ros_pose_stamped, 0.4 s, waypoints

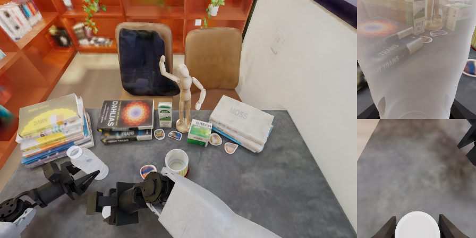R 352 172 76, -15 77 -62, 98 19 0, 39. L 488 259 68, 65 -74 -18, -75 -66 -1, 56. Camera 286 -26 606, 60 -3 -80, -3 -100 1
right_pose: {position: {x: 0.3516, y: 0.1718, z: 0.0759}, orientation: {x: -0.573, y: -0.692, z: -0.280, w: 0.337}}
right_gripper: {position: 0.0395}
left_pose: {position: {x: 0.4876, y: 0.2589, z: 0.0677}, orientation: {x: 0.699, y: -0.319, z: 0.585, w: 0.262}}
left_gripper: {position: 0.0556}

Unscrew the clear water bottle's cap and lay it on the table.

right_pose: {position: {x: 0.3398, y: 0.1629, z: 0.0397}, orientation: {x: -0.581, y: -0.686, z: -0.279, w: 0.339}}
right_gripper: {position: 0.0000}
left_pose: {position: {x: 0.4876, y: 0.2590, z: 0.0676}, orientation: {x: 0.699, y: -0.319, z: 0.584, w: 0.262}}
left_gripper: {position: 0.0152}
